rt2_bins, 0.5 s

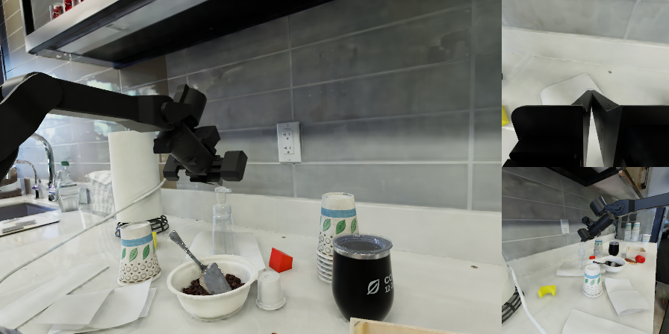R 532 209 189, 74 30 -60, 37 -93 0, 0. Camera 123 -326 284, 69 72 -10, 72 -70 -6

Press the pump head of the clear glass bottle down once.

0 125 127 145 128 127 128 134
